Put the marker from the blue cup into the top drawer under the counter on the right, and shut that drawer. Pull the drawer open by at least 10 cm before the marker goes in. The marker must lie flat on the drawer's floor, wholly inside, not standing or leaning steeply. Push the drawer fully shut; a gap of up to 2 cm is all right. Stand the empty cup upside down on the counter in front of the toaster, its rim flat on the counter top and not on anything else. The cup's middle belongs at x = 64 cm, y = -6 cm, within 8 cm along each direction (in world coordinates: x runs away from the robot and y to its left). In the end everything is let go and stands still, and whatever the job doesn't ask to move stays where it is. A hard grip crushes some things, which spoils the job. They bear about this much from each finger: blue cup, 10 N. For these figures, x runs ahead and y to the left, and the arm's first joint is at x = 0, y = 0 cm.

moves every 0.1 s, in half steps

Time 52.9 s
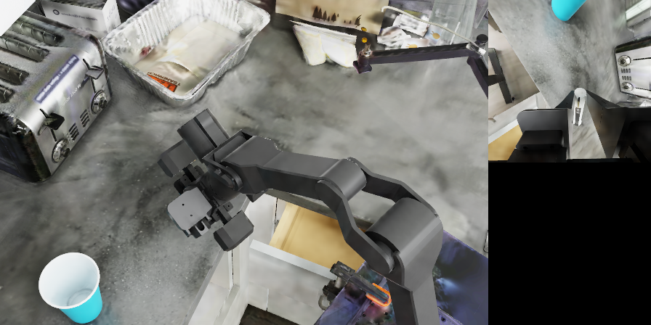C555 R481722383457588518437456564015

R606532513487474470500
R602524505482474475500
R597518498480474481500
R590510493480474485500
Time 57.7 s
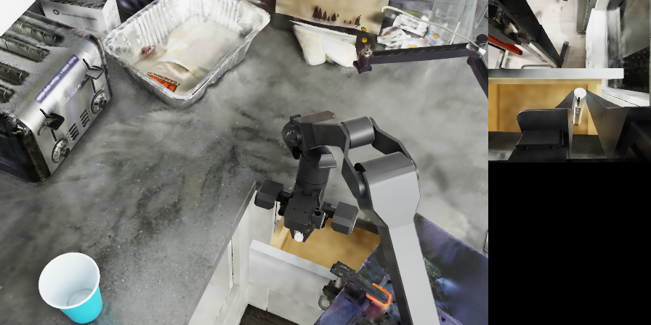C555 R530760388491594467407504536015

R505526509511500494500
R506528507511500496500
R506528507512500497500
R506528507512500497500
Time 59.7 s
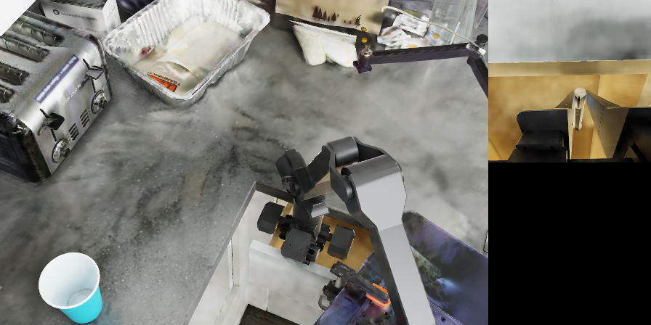C555 R534783394502600497408503539015

R501506498
R501504498
R501502498500500500514
R501502498500500500507
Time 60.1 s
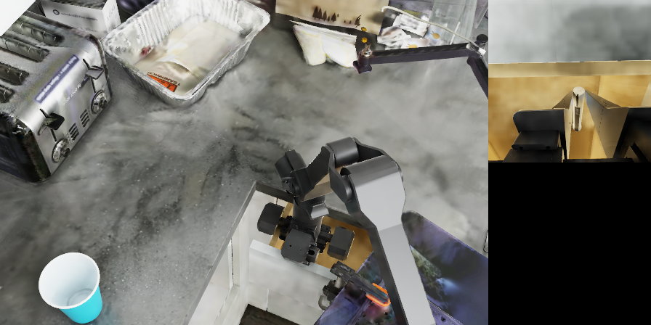C555 R534783394502600497408503539023

R502502496500500500515
R500500500500500500508
R499500497500500500508
hold
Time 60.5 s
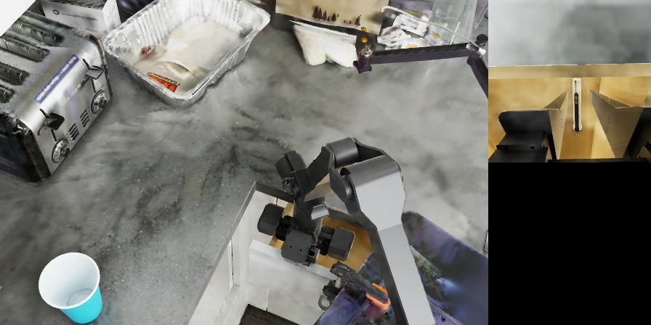C555 R534783393502600497408503539035

R500490500
R500482500
R500474500
R500470500
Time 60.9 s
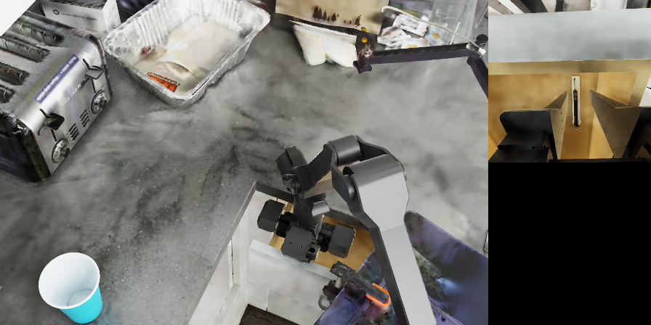C555 R534780394502600497408503539034

R501470498
R500478500
R500492500
R501498498
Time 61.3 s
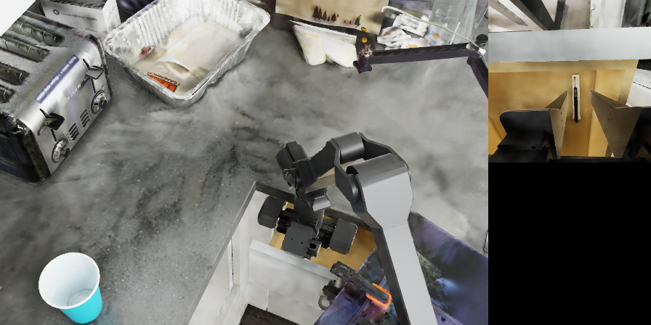C555 R534776394502600497408503539034

hold
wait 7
R494490498
R492478499499500502500
R490470498
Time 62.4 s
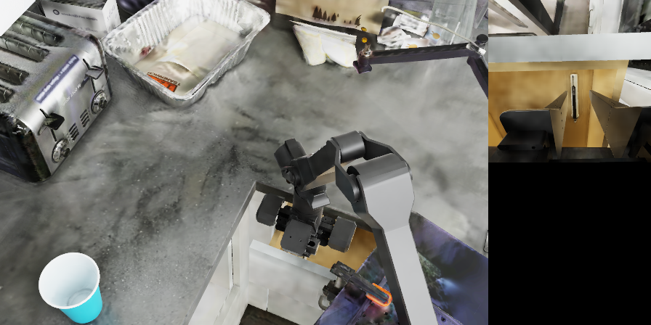C555 R533773394501600497408502539034

R491472496501500503500
R490472498
R490472498501500503500
R490472498501500503500
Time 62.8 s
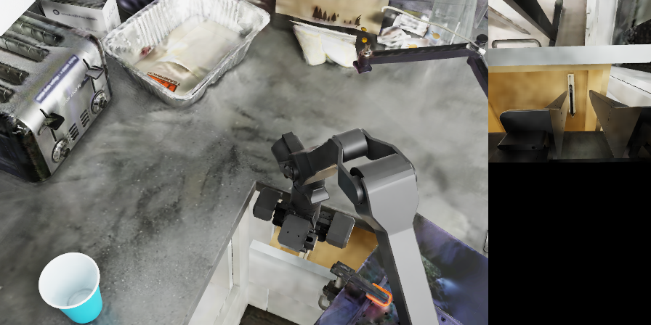C555 R531768393500600498408501539034

R491476496
R491478496503500503500
R487478494
R485480489502500505500
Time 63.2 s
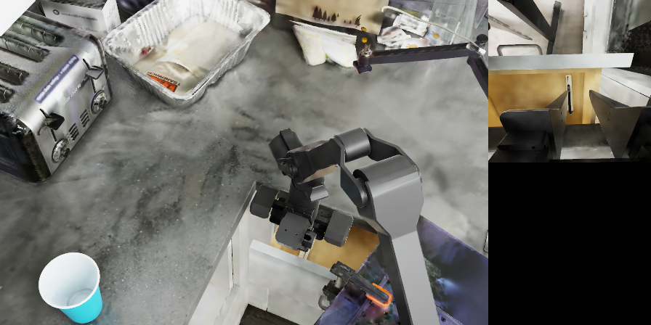C555 R529763392498600499408498539034

R482482486
R482488481500502504495
R482492481502502505495
R480498481502500505492
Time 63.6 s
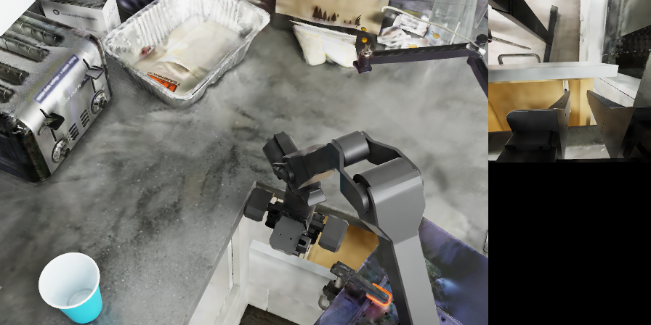C555 R525761388495600500408495539027

R478500480
R478500480500500504500
R481498479502502505500
R481500479502500505492
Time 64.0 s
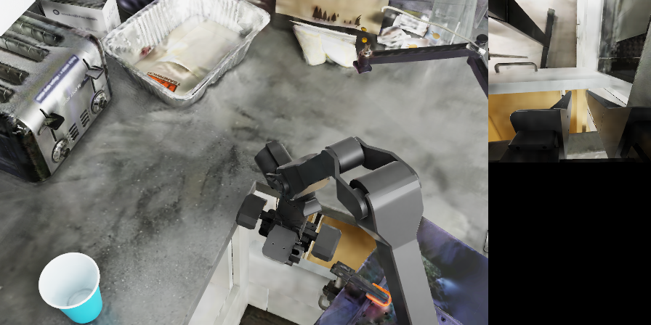C555 R521761384492600501409492540021

R480500481502500505492
R481500479
R481500479500500504500
R480500481
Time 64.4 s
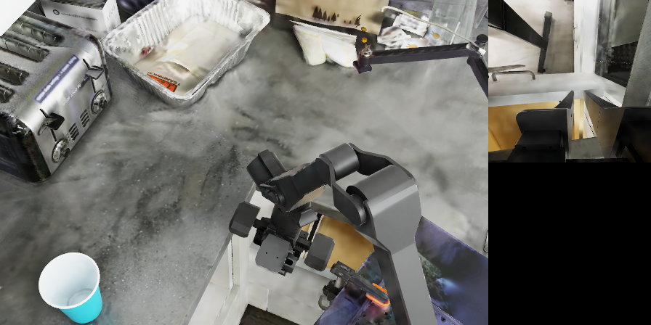C555 R517761380489599502409489539016

R482500481500500504500
R482504481
R484510482500500504500
R488518488
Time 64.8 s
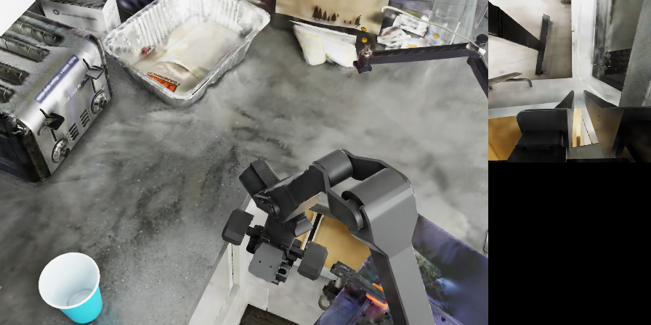C555 R514762376486599502409487539015

R493524495
R500528500
R502530501
R501530503
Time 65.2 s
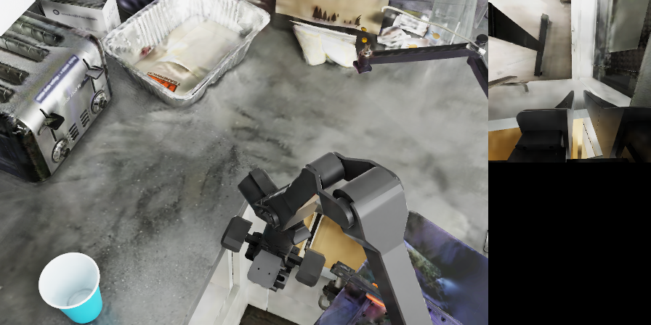C555 R514767376486599502409487539015

R500528504
R504516511
R506506516502500501500
R506500516504500500500
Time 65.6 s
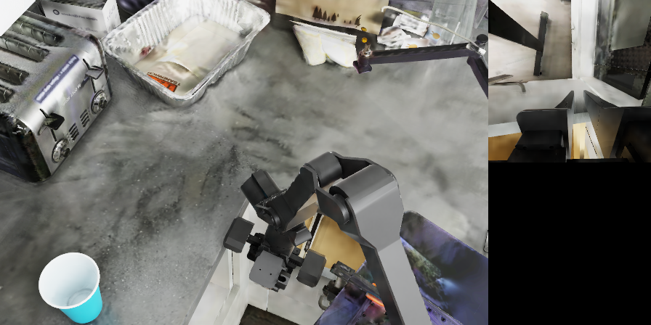C555 R514770377486599503409486539015

R504500515
R507500518505500498500
R511500526505502498500
R512500533507502499500
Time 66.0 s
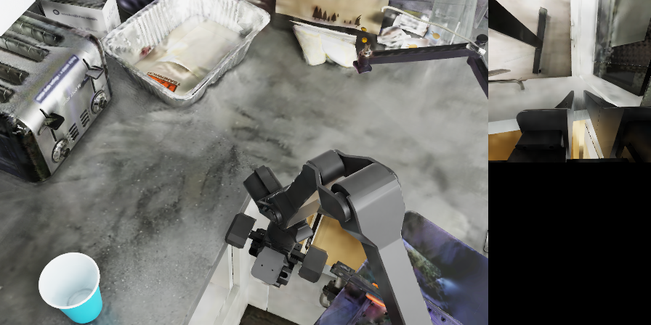C555 R516770381486599505409486539015

R515500537508502497500
R513500532508500497500
R508502521
R508500523506502501500
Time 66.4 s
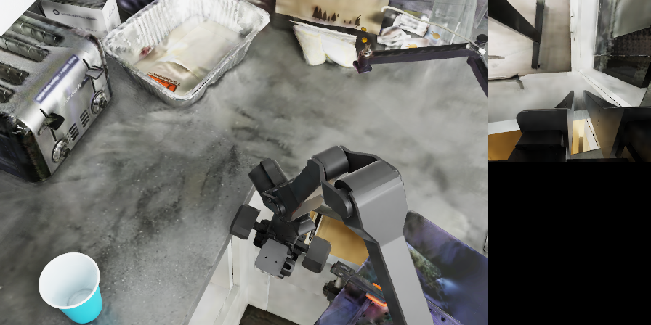C555 R518770386488599509409485539015

R511500526507502499500
R513500530508502497500
R514502532508502497500
R512500533508502497500
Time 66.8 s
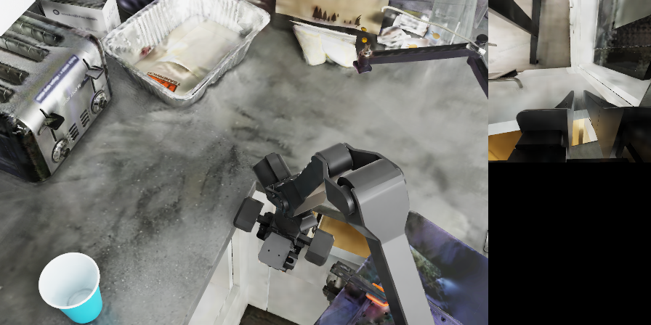C555 R520770391489598514409485540015

R513500532507502499500
R515502530508502497500
R511502524505500498500
R509500525507500499500
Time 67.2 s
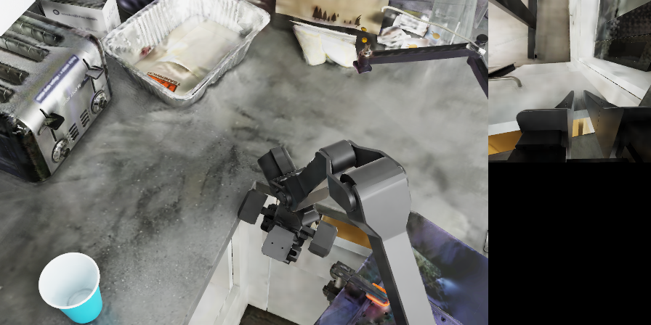C555 R522770396491598518409484539015

R510498528507500499500
R512500529508502497500
R511500531508502497500
R518502510509502493500
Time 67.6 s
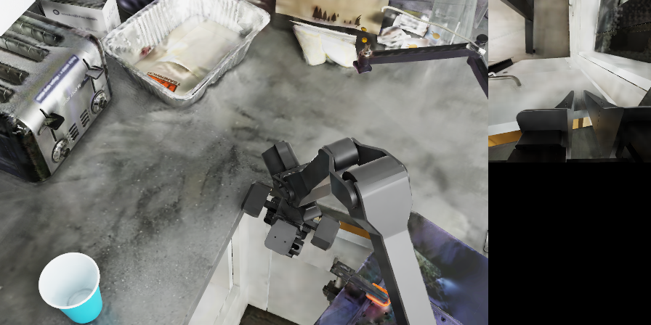C555 R524770401493597523410484539015

R522502494513502490500
R527502488516502487500
R524502489514502488500
R523504488514502488500
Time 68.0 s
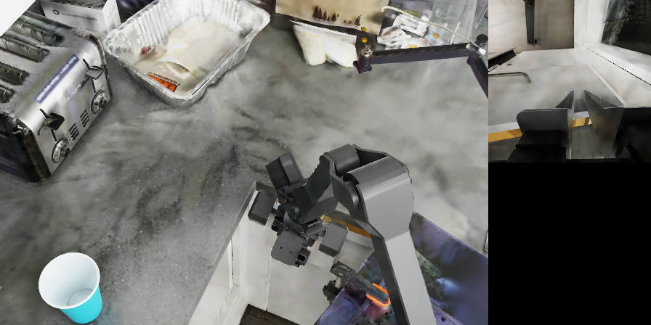C555 R529771399501595532409487539015

R524508489516504487500
R518518493516502487500
R512524497513502490500
R505528498510502491500
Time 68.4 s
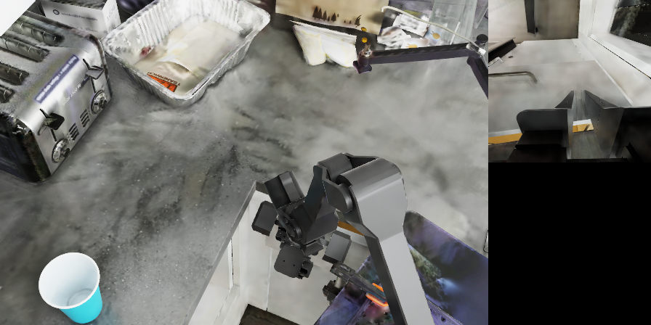C555 R532774397508591542408490539015

R504528500510502491500
R504530500509502493500
R502530501509500495500
R502530501506500496500
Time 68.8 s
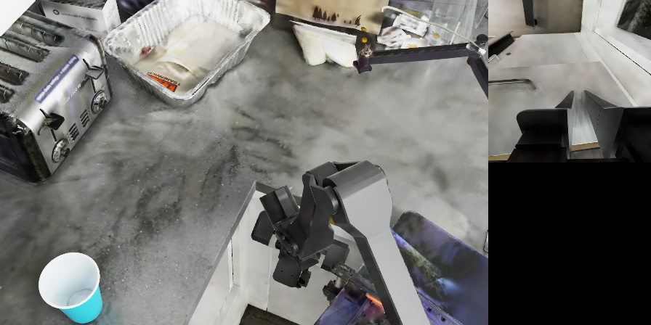C555 R533780397512587547408492539015

R501526503506502496500
R501526503504502495500
R500528504
R501530503503500497500
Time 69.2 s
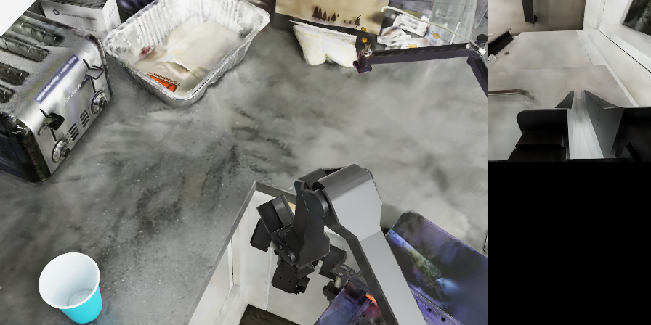C555 R533786397515586549408494539015

R502528501
R504516506
R504506511
R506500516
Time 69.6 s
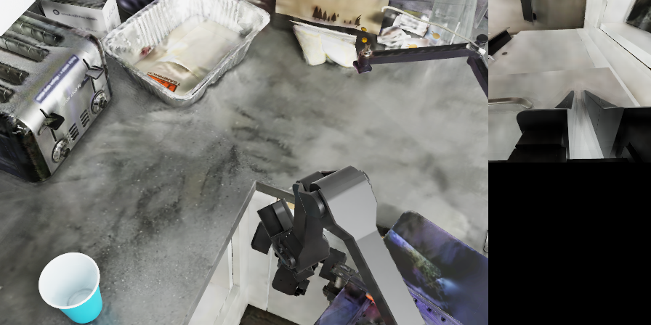C555 R534789398515586550408494539015

R504500515
R508500523503500499500
R511500526
R513500532503500497500
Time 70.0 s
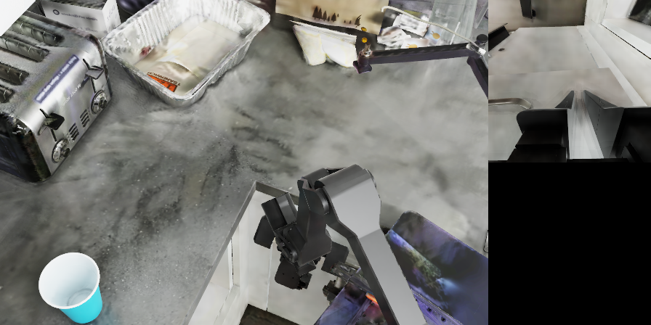C555 R535789402516585550408494539015

R513500532
R513502530503502499500
R508500523
R504500515503500499500
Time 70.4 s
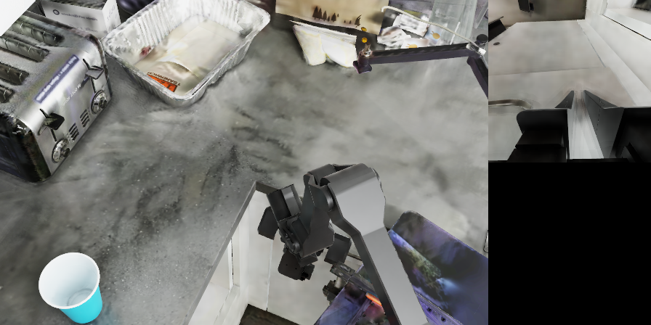C555 R537789407517584551408494539015

R504502511
R505500513
R505498513
R503500508
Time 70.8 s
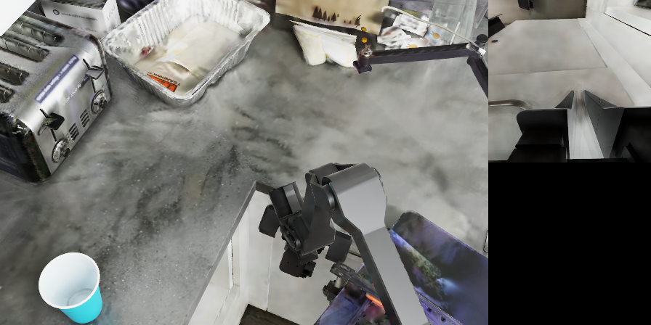C555 R538789409517584552408494539015

R502498505
R498496495498500504515
R497496486495500507515
R497496486494498508507
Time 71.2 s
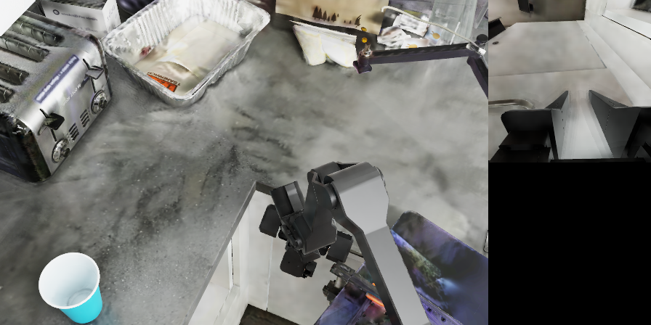C555 R538789407514585550408493539032

R497496486494498508516
R497494486493498506518
R497494488493500506508
R497498488493500506500
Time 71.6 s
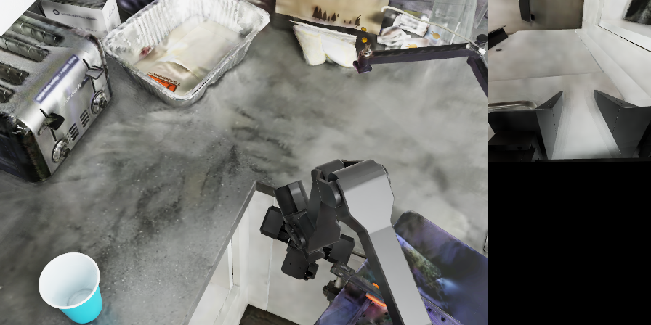C555 R537788405510588546408490538049

R498498490496500505518
R498498490496500505519
R497496492496500505509
R497496492496498505500
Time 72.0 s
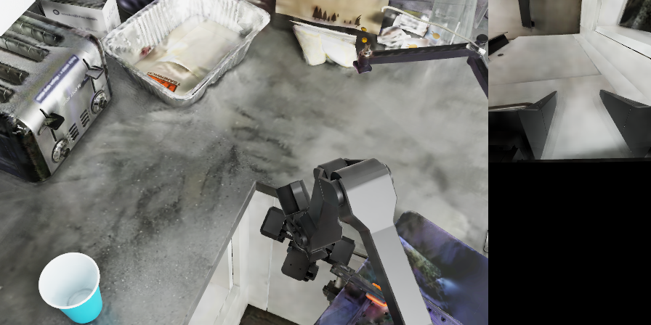C555 R536787403507590543408489539068

R499496491
R501498494497500503500
R498498495496500505518
R499498493496500505518
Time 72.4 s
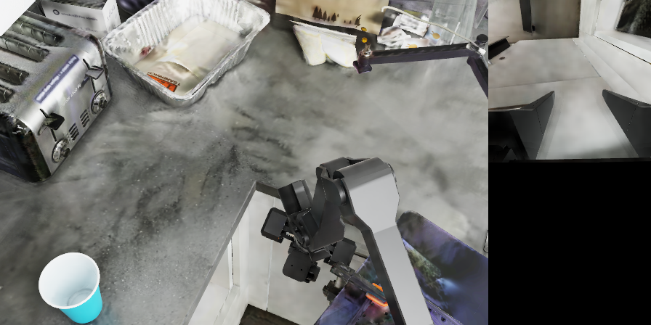C555 R536787401504591541409487538083

R498498490496500505508
R499496493
R499496493497500503500
R499498491496500505500
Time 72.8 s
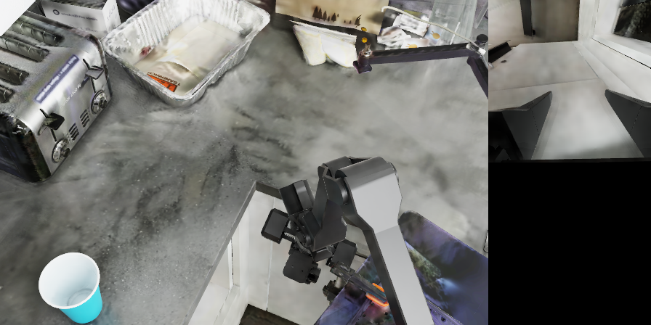C555 R536786399503592539409486539086

R500498496
hold
hold
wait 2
R495492502
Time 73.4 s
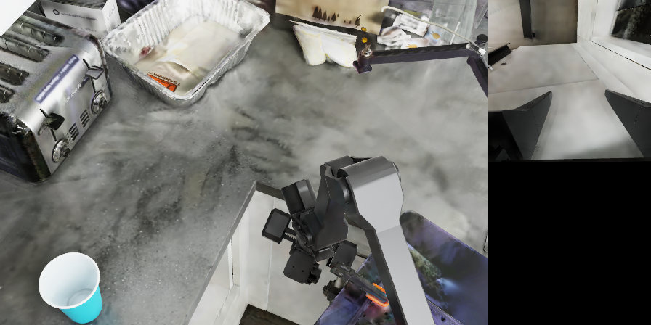C555 R536786399501593538409485539086

R489472504501508503500
R480444507506516507500
R470418504508522512500
R462398501511528515500
